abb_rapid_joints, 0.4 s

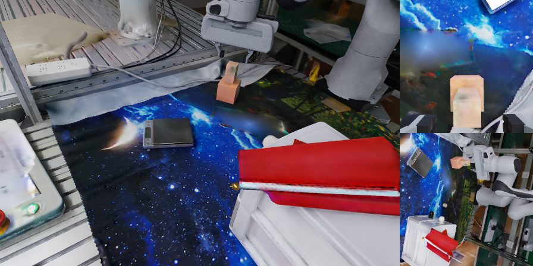R joints -35 4 6 -154 -2 158 -16, 357 -203 144, -1 -1 -100, 55 -83 0, 60. Camera 841 307 453, -45 -60 -66, -83 56 6
MoveAbsJ [-35.2,3.9,5.5,-154.2,-1.9,158.0,-16.5], vmax, fine, tool0;
g_MoveTo 60.1;

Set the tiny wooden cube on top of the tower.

MoveAbsJ [-28.4,-5.2,12.0,-159.4,2.1,154.0,-14.8], vmax, fine, tool0;
g_MoveTo 54.2;
